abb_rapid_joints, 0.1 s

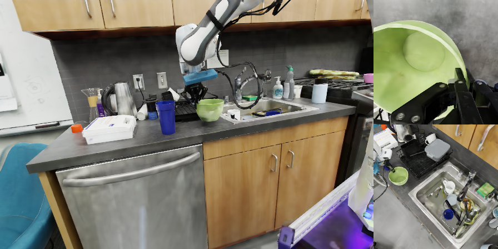R joints 5 19 6 -108 -17 132 37, 643 88 245, 11 -17 -98, 27 95 -14, 7. Camera -64 558 434, 82 -47 -31, -52 -85 -8
MoveAbsJ [5.2,18.7,6.3,-108.1,-17.4,131.6,37.2], vmax, fine, tool0;
g_MoveTo 6.6;

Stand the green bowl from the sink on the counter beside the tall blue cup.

MoveAbsJ [5.3,18.9,6.3,-107.8,-17.7,131.2,37.6], vmax, fine, tool0;
g_MoveTo 0.1;
